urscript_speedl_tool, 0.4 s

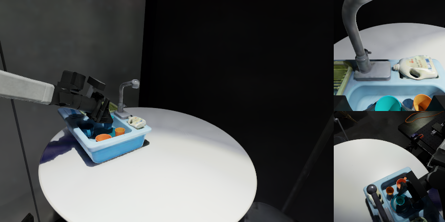R -213 318 633, 64 40 66, 71 4 -71, 38. Camera 431, 5 36 93, 99 -13 0

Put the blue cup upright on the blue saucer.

speedl(in_tool([-0.012, -0.002, 0.005, 0.00, 0.01, -0.01]), a=5)
rq_move(254)
